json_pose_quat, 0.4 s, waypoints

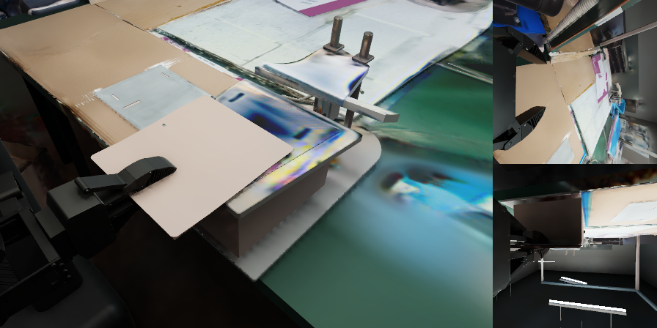R 157 -471 142, 100 -3 0, 0 0 100, 3. L 370 435 211, 75 -31 -58, -40 -92 -2, 94. Camera -21 -803 501, 51 51 -69, 71 -71 0
{"right": {"position": [0.157, -0.471, 0.142], "rotation": [0.506, 0.509, 0.492, 0.492], "gripper": 0.003}, "left": {"position": [0.370, 0.435, 0.211], "rotation": [0.085, 0.871, -0.183, 0.448], "gripper": 0.094}}

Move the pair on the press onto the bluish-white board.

{"right": {"position": [0.161, -0.462, 0.176], "rotation": [0.503, 0.505, 0.496, 0.496], "gripper": 0.000}}
